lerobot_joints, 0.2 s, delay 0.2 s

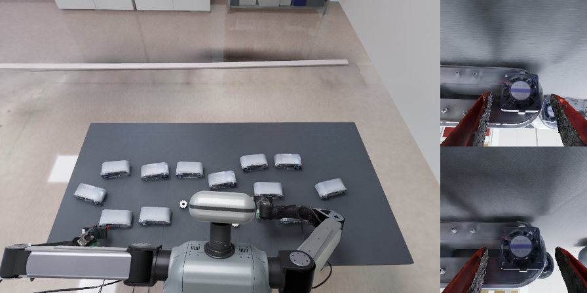R joints 4 136 -50 -77 -86 -90, 422 -204 48, 62 1 -79, -2 100 0, 59. L joints 27 78 -60 133 27 47, 215 578 49, 61 4 -79, -6 100 0, 59. Camera -129 7 1303, 57 1 -82, 5 -100 2
{"right_j1.pos": 4.5, "right_j2.pos": 135.9, "right_j3.pos": -50.2, "right_j4.pos": -76.6, "right_j5.pos": -85.9, "right_j6.pos": -90.4, "right_grip.pos": 59, "left_j1.pos": 26.6, "left_j2.pos": 77.9, "left_j3.pos": -60.0, "left_j4.pos": 133.0, "left_j5.pos": 26.6, "left_j6.pos": 46.8, "left_grip.pos": 59}

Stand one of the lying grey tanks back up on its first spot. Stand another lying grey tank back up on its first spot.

{"right_j1.pos": 4.7, "right_j2.pos": 136.0, "right_j3.pos": -50.4, "right_j4.pos": -76.4, "right_j5.pos": -85.8, "right_j6.pos": -90.4, "right_grip.pos": 16, "left_j1.pos": 26.1, "left_j2.pos": 77.8, "left_j3.pos": -60.2, "left_j4.pos": 132.6, "left_j5.pos": 25.4, "left_j6.pos": 46.9, "left_grip.pos": 17}
